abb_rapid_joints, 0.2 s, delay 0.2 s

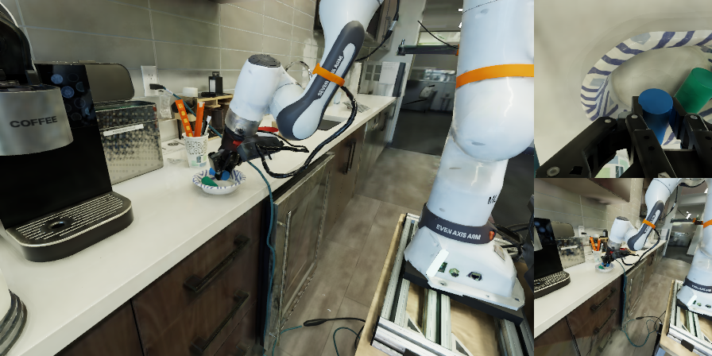R joints -1 10 8 -138 -50 171 64, 568 111 42, 42 -4 -91, 16 99 2, 29. Camera 86 637 351, 48 -77 -41, -84 -55 5
MoveAbsJ [-0.9,10.2,8.0,-137.8,-50.3,170.6,63.5], vmax, fine, tool0;
g_MoveTo 29.2;

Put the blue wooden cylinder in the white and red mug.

MoveAbsJ [-6.2,-2.6,13.0,-136.6,-10.3,152.4,25.1], vmax, fine, tool0;
g_MoveTo 0.0;
